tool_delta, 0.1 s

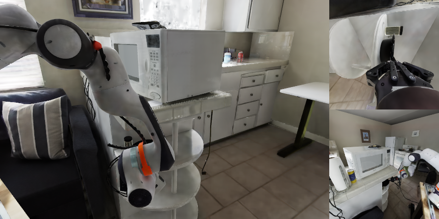R -86 533 750, -4 25 97, 0 -97 25, 2. Camera 276, 0 36 93, 100 0 0

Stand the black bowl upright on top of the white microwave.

R493515482500500500498
